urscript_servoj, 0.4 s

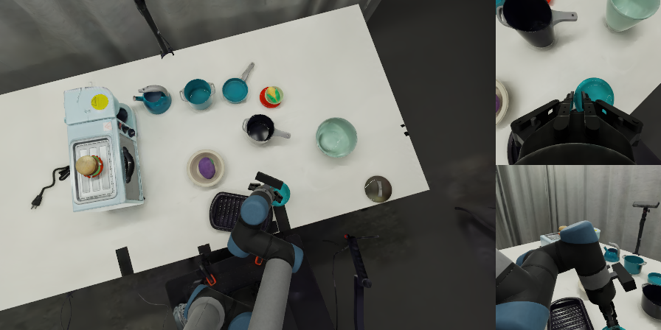R joints -224 -88 136 -158 -94 -2, 410 -236 104, 20 -29 -93, -69 -72 8, 16. Camera 368 -140 1138, 15 -5 -99, -34 -94 0
servoj([-3.9113, -1.5400, 2.3667, -2.7559, -1.6437, -0.0359])
rq_move(207)

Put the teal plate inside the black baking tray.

servoj([-3.6272, -1.7155, 2.5464, -2.7443, -1.6982, 0.1184])
rq_move(255)
